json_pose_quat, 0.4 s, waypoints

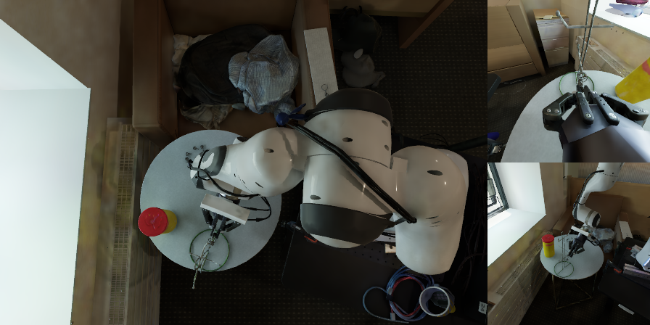R 435 208 7, 7 82 -57, 100 -9 0, 15. Camera 370 111 1011, 4 -15 -99, -96 -29 0
{"arm": {"position": [0.435, 0.208, 0.007], "rotation": [0.312, -0.655, -0.598, -0.341], "gripper": 0.015}}

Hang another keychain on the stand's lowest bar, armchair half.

{"arm": {"position": [0.437, 0.217, 0.009], "rotation": [0.311, -0.655, -0.598, -0.341], "gripper": 0.036}}
